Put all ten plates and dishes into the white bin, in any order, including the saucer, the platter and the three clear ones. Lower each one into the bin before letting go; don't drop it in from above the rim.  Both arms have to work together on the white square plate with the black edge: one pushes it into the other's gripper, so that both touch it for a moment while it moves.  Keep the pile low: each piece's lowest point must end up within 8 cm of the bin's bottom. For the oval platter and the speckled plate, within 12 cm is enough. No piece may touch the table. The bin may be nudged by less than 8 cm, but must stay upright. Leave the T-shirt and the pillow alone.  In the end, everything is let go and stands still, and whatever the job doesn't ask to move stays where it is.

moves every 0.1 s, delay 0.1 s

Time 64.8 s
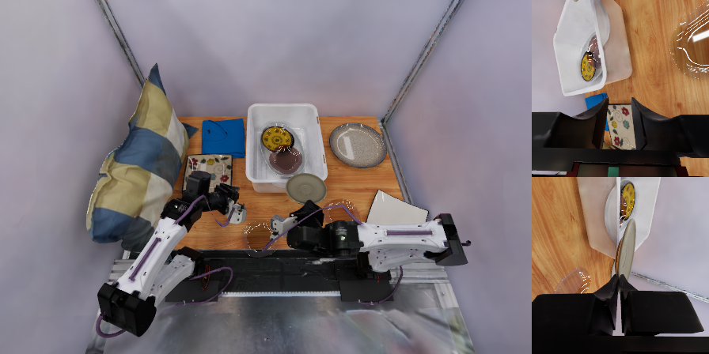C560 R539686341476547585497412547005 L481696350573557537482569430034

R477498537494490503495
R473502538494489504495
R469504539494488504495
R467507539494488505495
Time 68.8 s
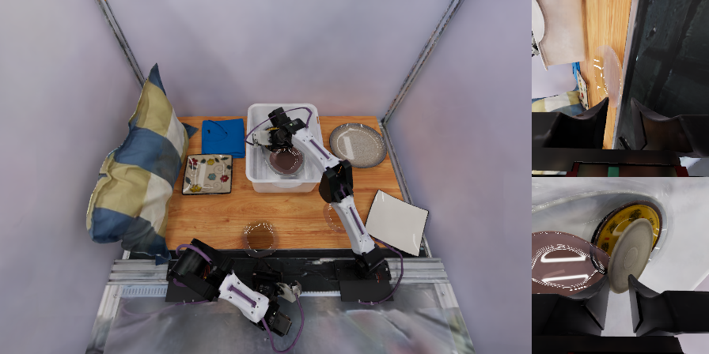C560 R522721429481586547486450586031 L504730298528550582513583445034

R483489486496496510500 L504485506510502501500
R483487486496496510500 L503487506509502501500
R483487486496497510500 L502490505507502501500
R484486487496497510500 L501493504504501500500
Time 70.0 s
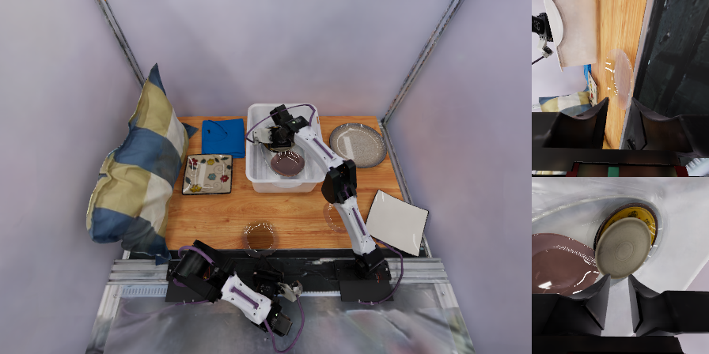C560 R521715427475585546489451586031 L505726300529543586511587453034

R494508498497498502500
R497508499
R499508500
R500508500
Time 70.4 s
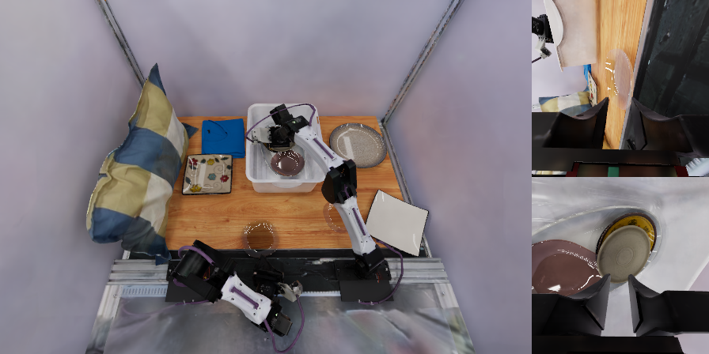C560 R518715426471585544489451587031 L505726300529543586511587453034

R501510499
R502512499498500498500
R502514498497500497500
R502513498498500497500
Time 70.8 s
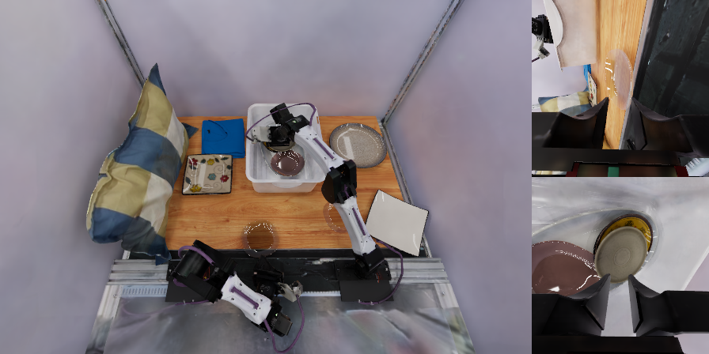C560 R518714427470584545489451586031 L505727300529543586511587453034

R502511498498500497500
R502504498
R502500498
R502499499
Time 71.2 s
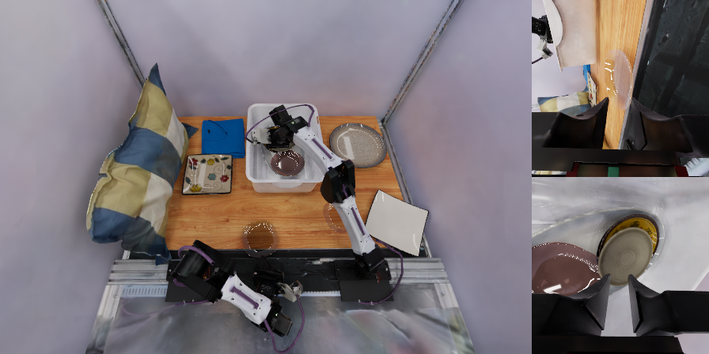C560 R518717426471586543488453587031 L505727300529543586512587452034

hold
hold
hold
hold
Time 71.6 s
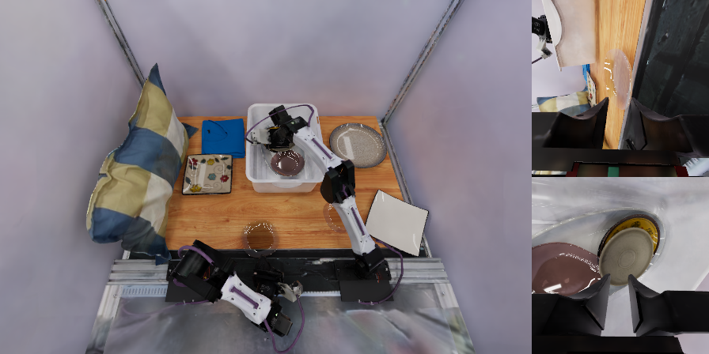C560 R518717426471586543488453587031 L505727300529543585512587452034

hold
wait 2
R504496499501502500500 L500511504501501500500
R507492498503503500500 L500523507501502500500
R517482496506507501500 L498526512502503500500
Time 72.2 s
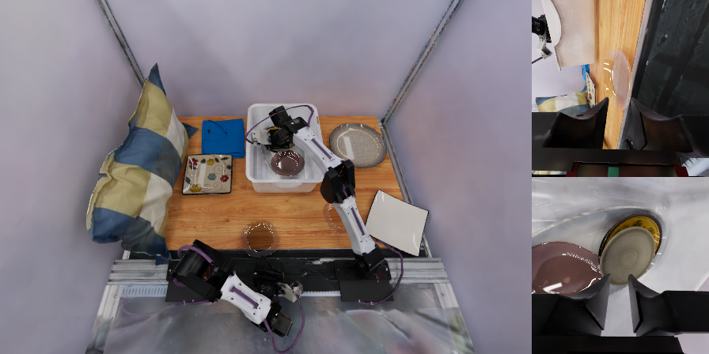C560 R519720425473587541488455588031 L505728300530544585513586451034

R523461499512510504500 L497524515503504502500
R528440504517512507500 L498517520503503502500
R530429511521514509500 L500510523504502501500
R533433512521514509500 L500504522504501500494
